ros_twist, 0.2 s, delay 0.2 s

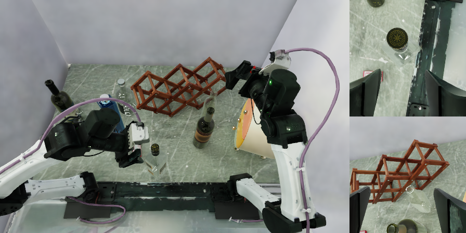R 282 -250 429, 98 11 -19, 4 -94 -33, 87. L 79 77 280, 13 -78 -61, -99 -17 0, 61. Camera -191 -10 947, 52 -4 -85, 0 -100 4

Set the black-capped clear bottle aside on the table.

right_twist: {linear: {x: 0.000, y: 0.000, z: 0.000}, angular: {x: 0.00, y: 0.00, z: 0.00}}
right_gripper: {position: 0.087}
left_twist: {linear: {x: 0.005, y: 0.000, z: 0.000}, angular: {x: 0.01, y: -0.01, z: 0.03}}
left_gripper: {position: 0.060}
